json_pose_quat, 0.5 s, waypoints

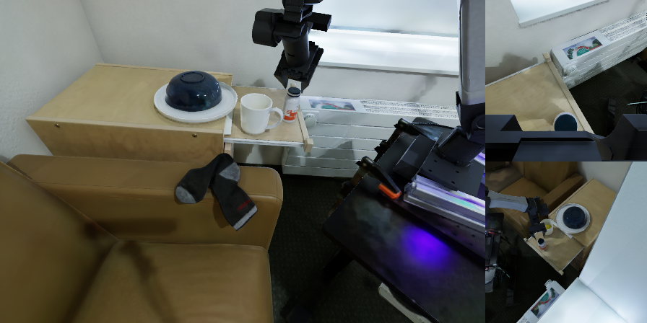R 402 33 86, 16 -66 -74, -97 -26 3, 50. Camera 92 573 390, 46 -51 -72, -70 -71 6
{"arm": {"position": [0.402, 0.033, 0.086], "rotation": [0.231, 0.742, -0.563, 0.280], "gripper": 0.050}}

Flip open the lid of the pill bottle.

{"arm": {"position": [0.405, 0.020, 0.080], "rotation": [0.203, 0.759, -0.556, 0.271], "gripper": 0.053}}
